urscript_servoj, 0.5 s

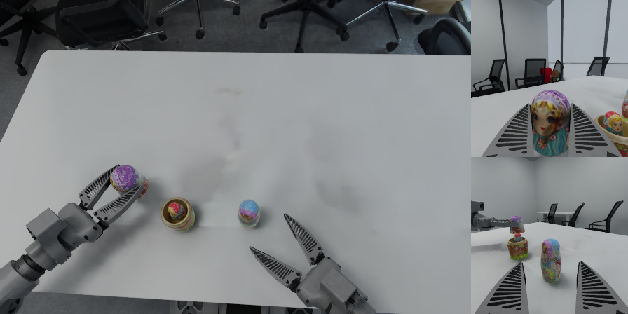R joints -120 -16 4 -125 6 4 36, 352 -61 88, 70 67 -24, 69 -72 0, 99. L joints 100 28 -19 -93 -31 -15 -52, 470 287 114, 80 -59 -10, -60 -80 -1, 72. Camera 228 -6 745, 44 4 -90, 3 -100 -3
servoj([-2.0998, -0.2837, 0.0699, -2.1887, 0.0965, 0.0695, 0.6264]) # right
rq_move(45) # right
servoj([1.7537, 0.4921, -0.3344, -1.6151, -0.5352, -0.2640, -0.9013]) # left
rq_move(103) # left

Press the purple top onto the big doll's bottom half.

rq_move(42) # right
servoj([1.9617, 0.4644, -0.3578, -1.9767, -0.5220, -0.1418, -0.7449]) # left
rq_move(117) # left
